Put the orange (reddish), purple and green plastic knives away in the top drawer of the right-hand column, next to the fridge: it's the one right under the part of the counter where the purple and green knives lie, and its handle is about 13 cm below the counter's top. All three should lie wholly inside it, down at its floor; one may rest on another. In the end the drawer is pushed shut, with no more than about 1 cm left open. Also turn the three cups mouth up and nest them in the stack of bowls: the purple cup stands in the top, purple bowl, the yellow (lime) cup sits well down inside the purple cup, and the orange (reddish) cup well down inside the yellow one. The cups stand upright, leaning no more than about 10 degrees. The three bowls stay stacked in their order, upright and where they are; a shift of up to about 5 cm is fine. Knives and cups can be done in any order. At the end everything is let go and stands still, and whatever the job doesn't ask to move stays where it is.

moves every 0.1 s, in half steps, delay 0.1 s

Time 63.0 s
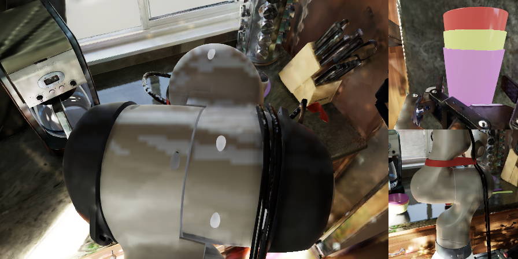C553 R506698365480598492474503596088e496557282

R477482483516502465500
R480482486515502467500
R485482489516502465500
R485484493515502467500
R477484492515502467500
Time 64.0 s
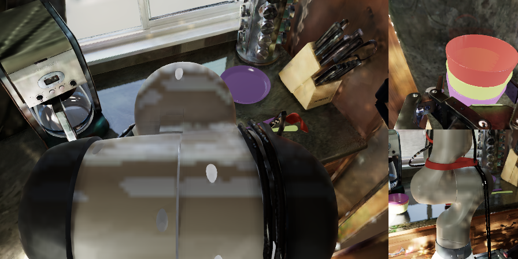C553 R502697363521598502475503597088e494554274

R492486498507500499500
R492486498507500499500
R490488498506498501500
R493492497
R495496497
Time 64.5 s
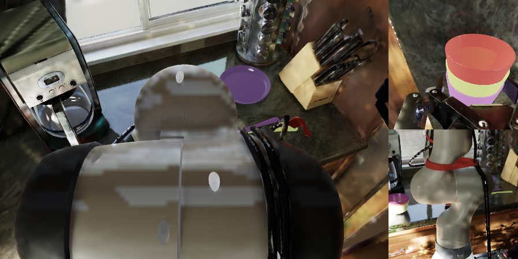C553 R501695363522598505475501597088e494554272

hold
hold
hold
hold
hold
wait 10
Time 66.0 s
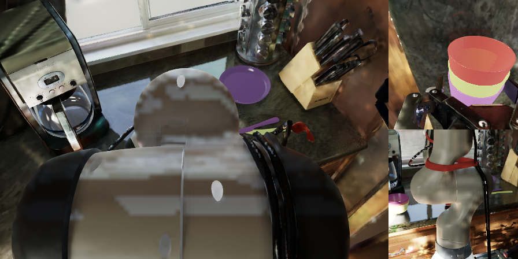C553 R501695362521598505475500597088e494554271

hold
hold
hold
hold
hold
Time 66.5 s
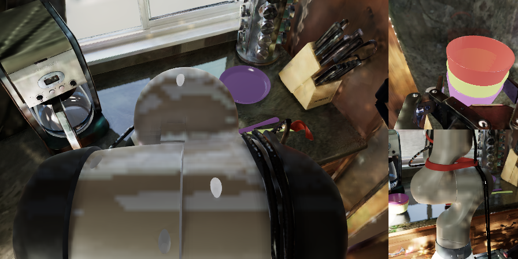C553 R501695363521598506475500597088e494554271

hold
hold
R499500497500500500460
R499500497500500500460
R499498497500500500460
R499498497500500500460
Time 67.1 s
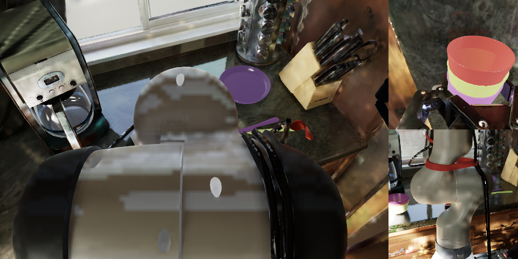C553 R501695363521598506474500597075e494554271

R501498498500502500460
R499498497500502500460
R495488496497502505490
R491478496498502510490
R477448492493502525490
R466418487490500537490
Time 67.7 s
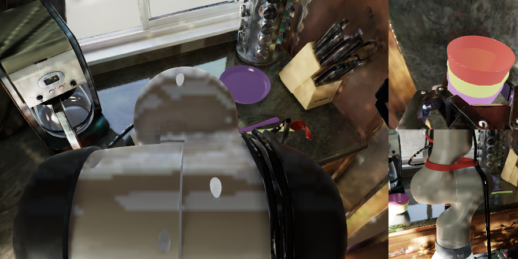C553 R500694363519598505476500597075e494553270

R456390486487498547490
R448374483489498552490
R433382478490496555490
R421396475489496557490
R410424472489496557490
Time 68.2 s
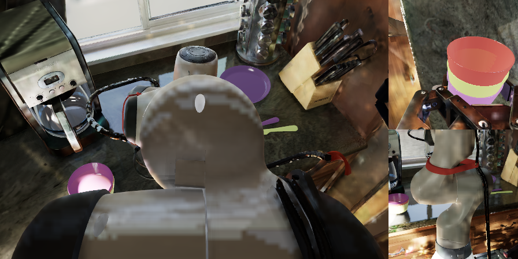C553 R491678361491600497477501597075e497552261

R404444474490498555490
R421464479492498542490
R421472481492498541490
R414474481492498542490
R422476482493500539490
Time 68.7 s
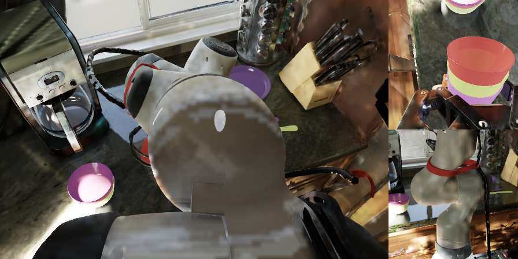C553 R475671357463592491477500597075e499552257

R422476484492500541490
R417478484492500542490
R425482486491500538490
R423486487491500538490
R417484484492500542490
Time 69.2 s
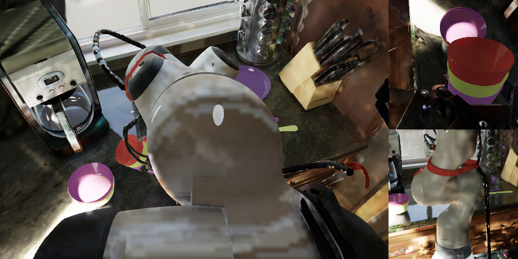C553 R460667353442580487477500597075e499552259

R424486487491500538490
R423486487492500541490
R419486485492502542490
R429486487491502538490
R429488487492502536490
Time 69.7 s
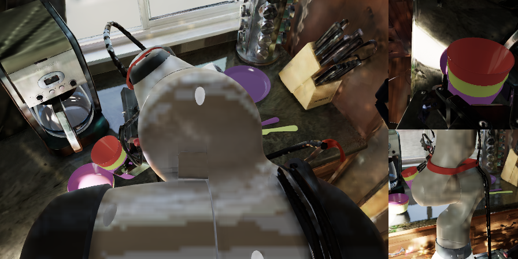C553 R444665349425563482477500597075e498552264

R433488487493502534490
R437486489493502534490
R450488490496502529490
R459490492495502524490
R467492496497502521490
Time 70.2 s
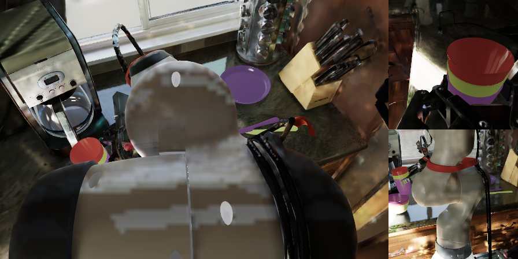C553 R432663347414548479477501597075e495553269

R473490496498502519490
R477492498499504517490
R480492500497504516490
R480492500498504514490
R481492498498502514490
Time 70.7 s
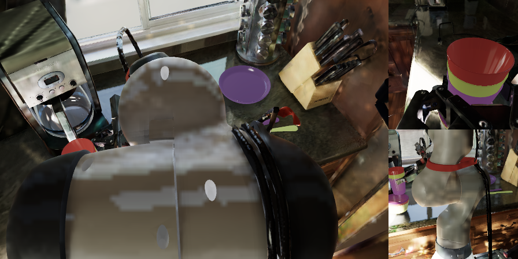C553 R427662346411540479477501597075e493554272

R481494498499502513490
R487494499499502511490
R493496501498502508490
R497494503499502506490
R498494504500504504490
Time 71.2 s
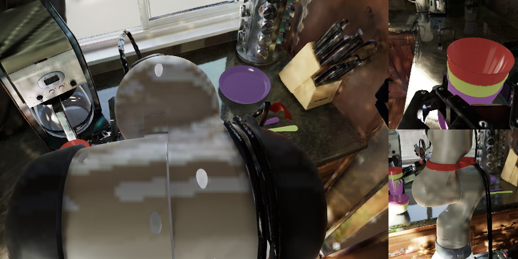C553 R424662345409536478477501597075e492554274

R497494505500504504490
R497494505500504504490
R498494504
R502496501
hold
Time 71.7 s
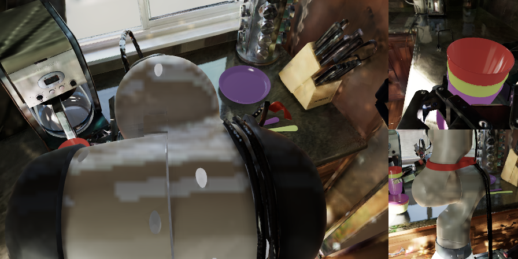C553 R424662346408534479478501598075e492554274

hold
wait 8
R498510499
R498518499
R498542499
R498560499
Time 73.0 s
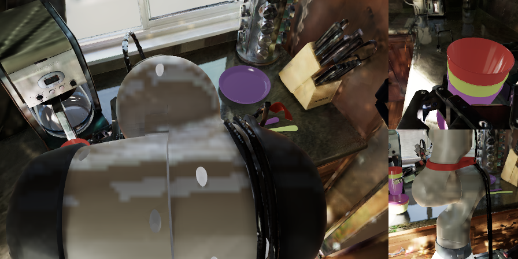C553 R424662345408534480479500598075e492555275

R497562501
R497562501
R495554502
R494544504
R493536506
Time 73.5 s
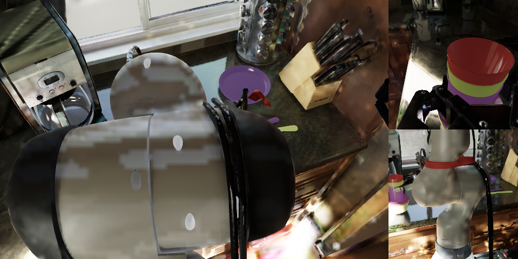C553 R425672344408533481480501598075e488557281

R492530507
R492524507
R491522509
R491522509
R493524510
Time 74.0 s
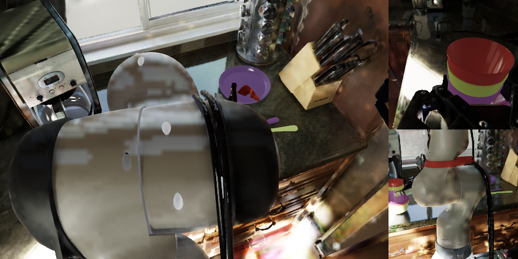C553 R425677344408533481480501598075e486558284

R493520510
R493514510
R493510510
R493506510
R494504508
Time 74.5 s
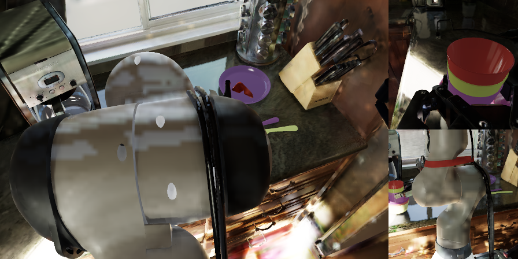C553 R425679344408534481480501598075e485559286

R492504507
R495504506
R496504505
R498502504
hold
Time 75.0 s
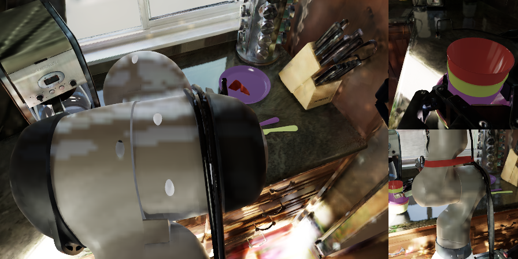C553 R424679345408534480479500598075e485560287

hold
hold
hold
R501498498500500500514
R501498498500500500513
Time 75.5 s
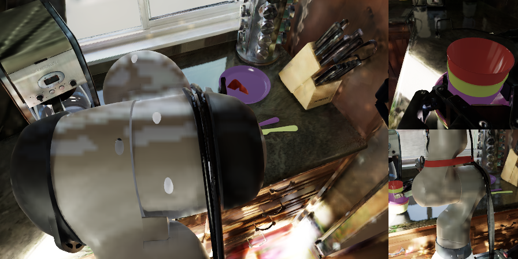C553 R424680345408534480479500598075e485560288

R501498498500500500513
R501498498500500500506
R516494503
R531490505
R558482509
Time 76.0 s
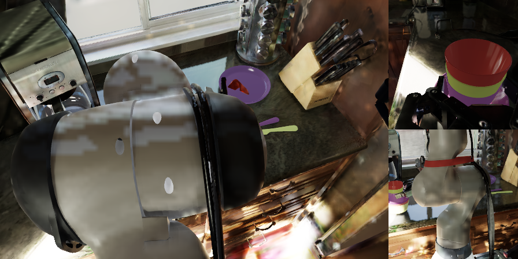C553 R424679346408533480479500598088e485560288

R581476506503498499500
R590472506
R595480491512500499500
R594490477520502500500
R589500464524502500500
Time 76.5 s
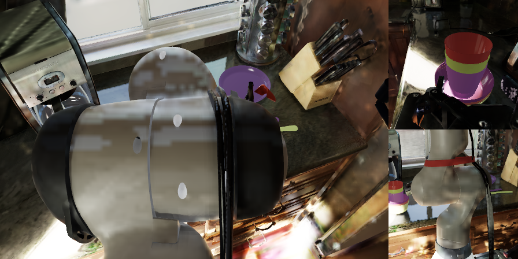C553 R437676349407533483481498598088e489559287

R588508448528502502500
R586514438530502503500
R585516434533502504500
R561510444525502503500
R560510446527502504500
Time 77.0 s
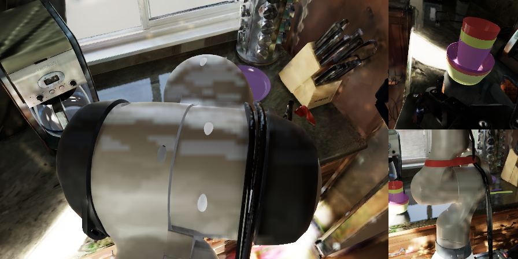C553 R454680343406534492485482597088e495558285

R561510444530502503500
R572514438532502502500
R556508449525502503500
R559508448527502504500
R563512445530502503500
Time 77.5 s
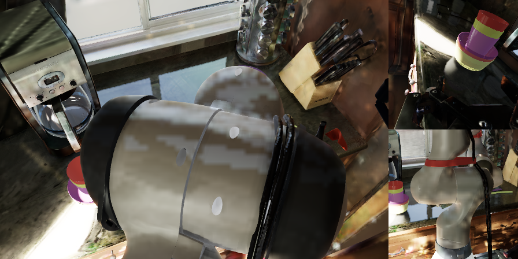C553 R466683337406533501489467594088e499558283

R573518441531502503500
R556514451523500502500
R561520449525502503500
R564524448528500502500
R573530441530500503500
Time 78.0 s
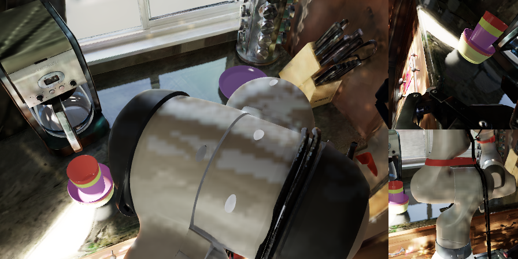C553 R477685331405530510493451587088e503558284

R558526450522500501500
R563528450523500502500
R564526452525500503500
R566526451525498503500
R565526455522498501500
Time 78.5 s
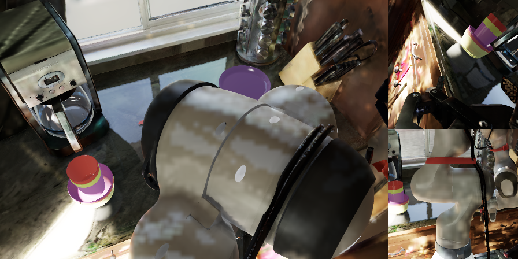C553 R489688324405526518498437578088e508562289

R556526460520498500500
R547522464515496500500
R537518468513494500500
R531514470511494501500
R528512473509494500500
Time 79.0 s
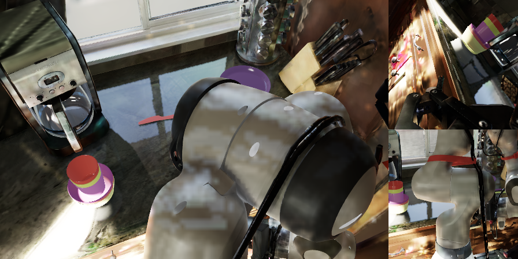C553 R497691319406522524501429571088e514567296

R525510474509494500500
R522510475509494500500
R522510475507494499500
R520508476506494501500
R514506480504494500500
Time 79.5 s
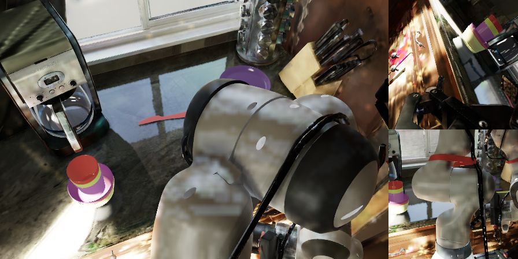C553 R501693318406521526502426567088e516570298

R508506482503494499500
R504504482503492499500
R503502484503492499500
R502502486501492498500
R503502488
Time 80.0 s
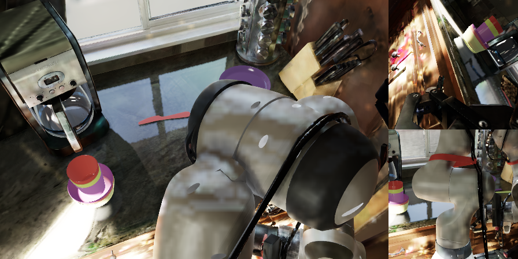C553 R502693316405521525501425566088e517571299

R502502492
R501502494
hold
hold
hold
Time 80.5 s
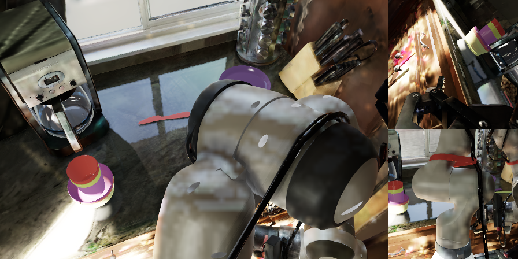C553 R502693315405521523499425566088e517571300

R516514508497504497500e499508511
R559548525485516484500e497528536
R624598546470530469500e489560572
R701644566456544447500e475596607
R665622554463534457500e475584594
R708630556457534445500e458612611
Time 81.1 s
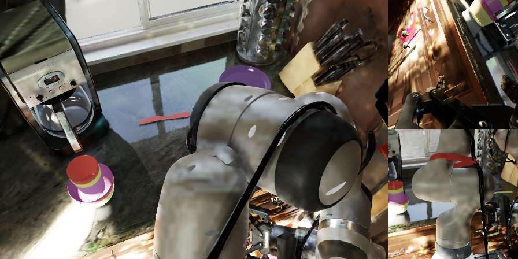C553 R521704321414538534499432574088e517577306

R752624565457536432500e438634617
R704594554465528442500e444610593
R727568567468524435500e432626592
R729540585473522430500e423630581
R725516599480520429500e422628570
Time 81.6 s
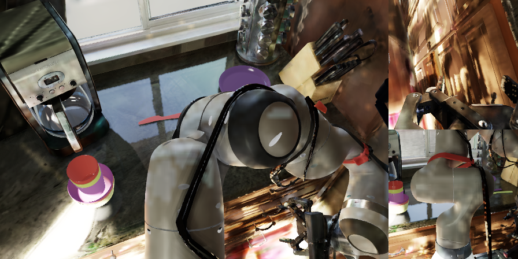C553 R560719331441572538493449586088e509594322

R671502587484514444500e434608553
R600506555487508466500e456576535
R553514524491508481500
R531516505496510489500
R524510500499510493500
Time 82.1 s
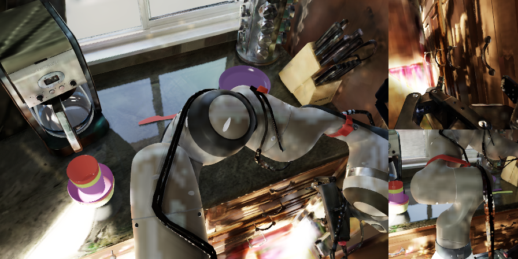C553 R583719344464587533483459590088e500608330

R521502503501510494500
R519500507503510495500
R515500507502510496500
R507500503501506498500
hold
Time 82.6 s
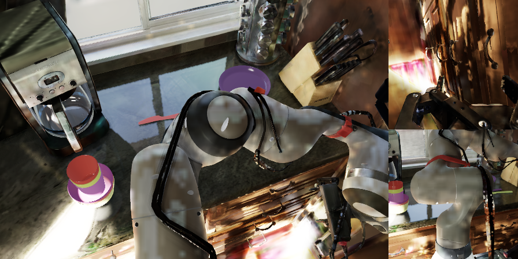C553 R586720344467588534485460590088e500610330

hold
hold
hold
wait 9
R493504506506500501460
R491508509512498499460
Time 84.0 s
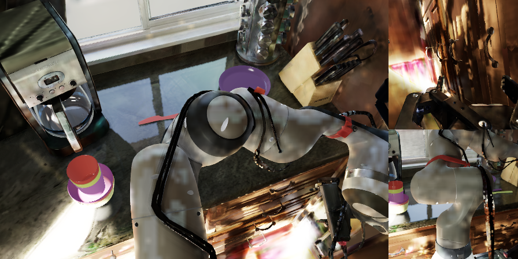C553 R586720344468588534486460590086e499610330

R480516519525496498460
R471522529537494497460
R463526533546492495468
R458526538553490496479
R459522541557490495489
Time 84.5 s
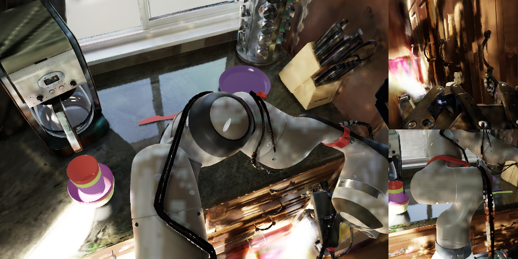C553 R582725348469582547483446583038e500611331

R459516545561490497500
R463512547558490498500
R468508545554492498500
R480500535538494498500
R485498533527496499500
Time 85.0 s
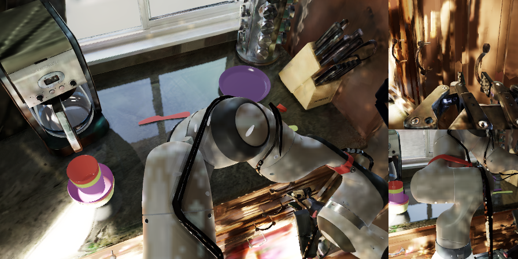C553 R574733355467566568478425562032e505612330

R489496533521496498500
R490496535516498499500
R492498532513498500500
R496500527511498501500
R500500524509498500500
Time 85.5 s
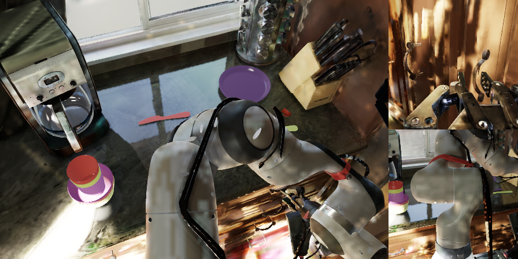C553 R570735360467560573477420555032e506613331

R502502521507498499500
R503504521507498499500
R504506520
R507504514
R508502512
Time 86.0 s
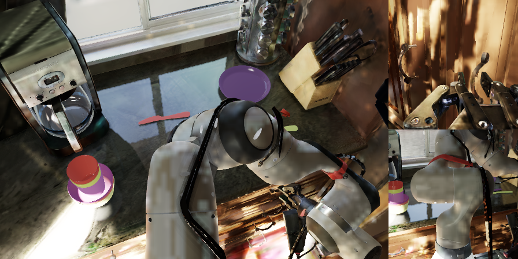C553 R569736362467558574477419554032e506613331

R508502512
R508502512
R508502512
R508502512
R506500511
R504498511
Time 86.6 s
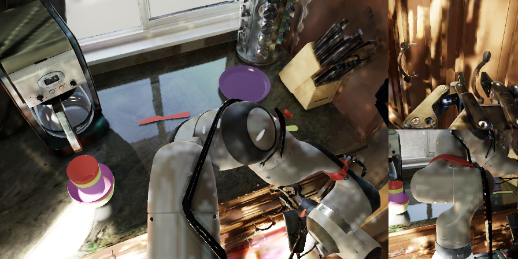C553 R569736363467558575476418553032e507614330

R502498510
R500498509
R498498508
R497498507
R497498507
R497498507499498502468
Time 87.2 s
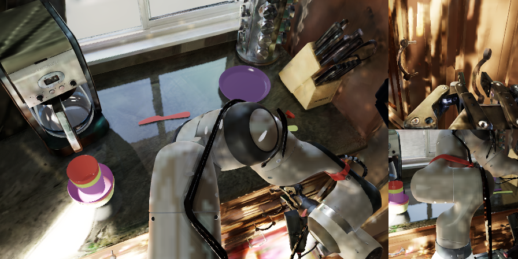C553 R570736363467558575476418552032e508614330

R497498507499498502468
R496498505499498502471
R496500498499500502482
R496502494499500502490
R496502494499500502490
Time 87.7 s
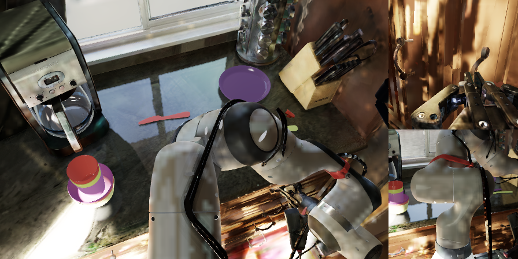C553 R570735364467557575475418551011e508614330

R501502483499500502490
R504502471
R516502446
R527502418
R530502410
R540502389
R544502375
R545502378494502499490
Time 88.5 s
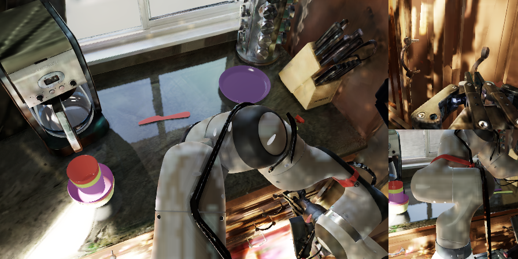C553 R573735358466555576476416549011e513615330

R548502372492502498490
R548502370492502498490
R544502379492502498490
R546502380492502498490
R544502384492502498490
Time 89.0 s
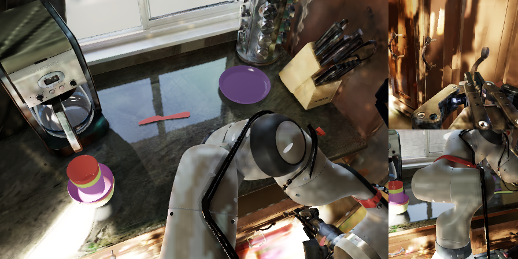C553 R579735343465555576476416549010e521618328

R541502391494502499490
R535502408494502499490
R531502418493502501490
R529502427493502501490
R526502435493500501490
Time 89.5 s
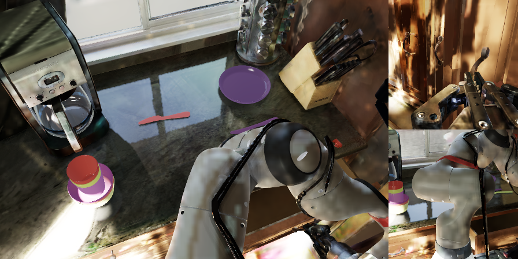C553 R583735332466555577476416549011e528621325

R524502438493500501490
R523502440493500501490
R523502440491500500490
R523502440492500498490
R523502440492500498490
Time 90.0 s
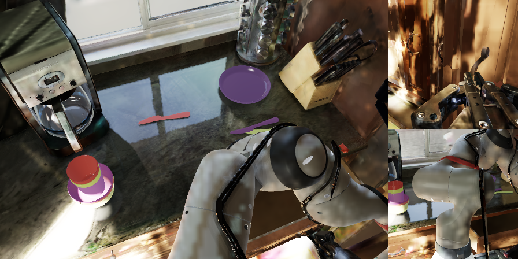C553 R585735328466555577476416549011e531622324

R521502444492500498490
R522502448492500498490
R519502454492500498490
R517502457492500498490
R517502459492500498490
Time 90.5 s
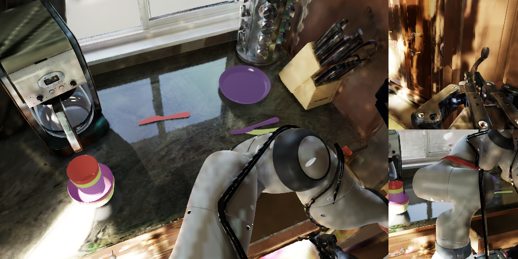C553 R586735326466555577476416549011e532623324

R517502459492500498490
R517502459492500498490
R516502461494500499490
R513502466494500499490
R512502470494500499490
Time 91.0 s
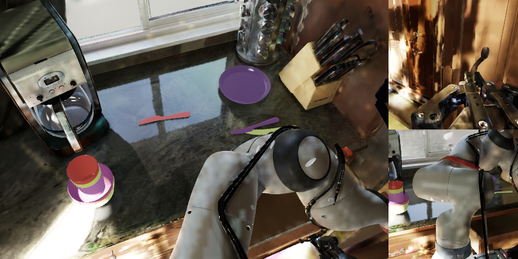C553 R586735324466555576476417550011e532623323

R510502474494500499490
R510502474
R510502474
R512502470
R514502465
R517502459
R519502454
R520502452
R517502457
